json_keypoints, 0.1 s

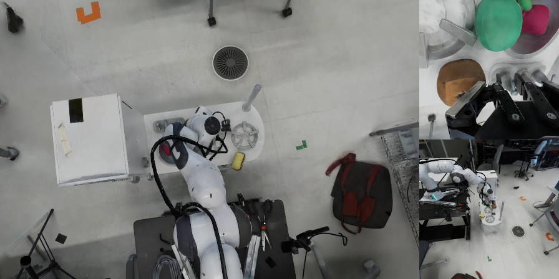R 711 105 58, 16 39 -91, -22 91 35, 28. Camera 496 -5 1439, 10 0 -99, -10 -99 -1
{"arm": {"points": [691.8, 58.7, 167.0, 716.5, 83.5, 49.7, 705.8, 127.1, 66.5]}}

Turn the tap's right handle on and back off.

{"arm": {"points": [698.5, 51.4, 165.4, 730.4, 79.9, 50.6, 708.2, 120.5, 64.8]}}
